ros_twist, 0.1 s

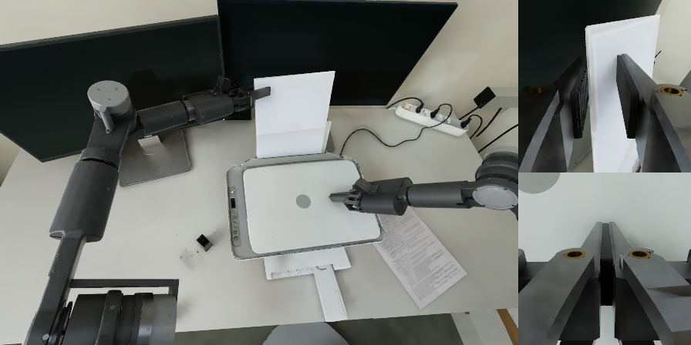R 609 42 166, 35 41 -84, 76 -65 0, 0. L 836 249 346, 51 -84 -18, -78 -54 32, 18. Camera 364 306 770, 48 -8 -87, -6 -100 6

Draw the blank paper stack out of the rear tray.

right_twist: {linear: {x: 0.000, y: 0.000, z: 0.000}, angular: {x: 0.00, y: 0.00, z: 0.00}}
right_gripper: {position: 0.000}
left_twist: {linear: {x: 0.009, y: 0.008, z: 0.017}, angular: {x: 0.00, y: 0.00, z: 0.00}}
left_gripper: {position: 0.007}
